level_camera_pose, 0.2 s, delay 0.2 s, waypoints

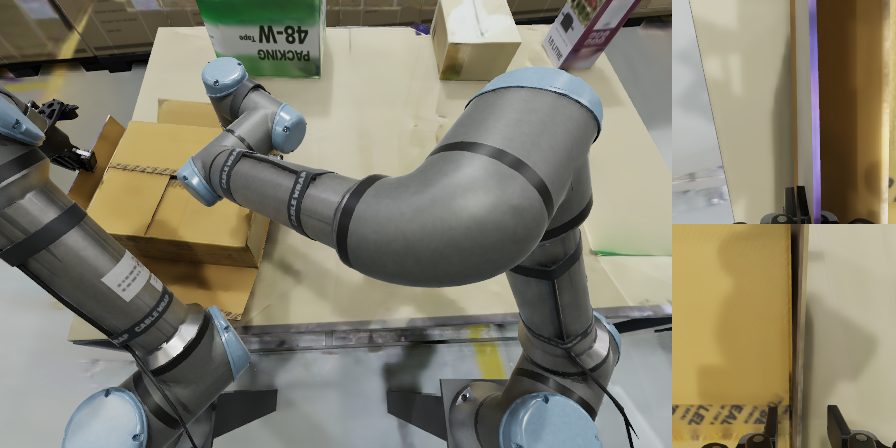R -185 707 473, 1 100 0, 100 -1 -10, 36. L -646 755 518, 20 98 -1, 98 -20 -10, 5. Camera 900, 1 90 44, 100 -1 0
R454677368501600500600499490036 L338689379520598499598480490005

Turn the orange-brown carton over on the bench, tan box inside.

R453677368500600500600500491036 L339690379521598498597479491000
